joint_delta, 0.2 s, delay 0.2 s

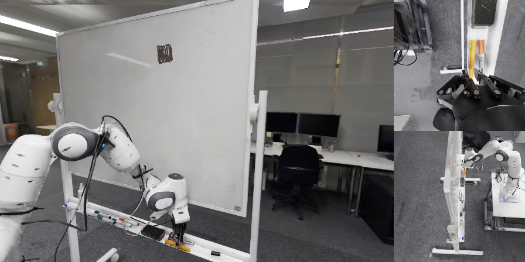R joints -33 24 3 -123 6 151 53, 509 -293 37, 9 2 -100, 100 1 9, 24. Camera -191 -724 705, 89 44 -16, 44 -90 1

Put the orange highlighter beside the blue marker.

R511547494523496535518501
